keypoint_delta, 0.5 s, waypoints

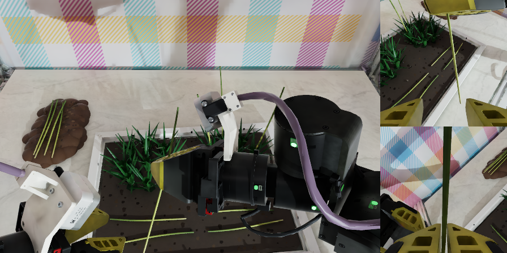R -38 320 225, -94 20 27, 34 59 73, 3. L -100 361 159, 68 50 53, 65 -9 -75, 38. Camera 585, 0 73 68, 100 0 0

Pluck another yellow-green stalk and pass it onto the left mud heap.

R487492498513504543515499534 L500488488500472529485473527
